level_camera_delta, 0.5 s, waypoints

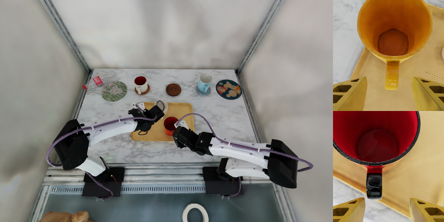R 85 773 293, -22 82 53, 88 -6 46, 45. L -133 748 382, -23 79 56, 93 2 36, 45. Camera 852, 1 86 50, 100 -1 0

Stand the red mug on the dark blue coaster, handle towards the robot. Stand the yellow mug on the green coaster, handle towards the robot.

R479516513502497508501 L500533512500502499501
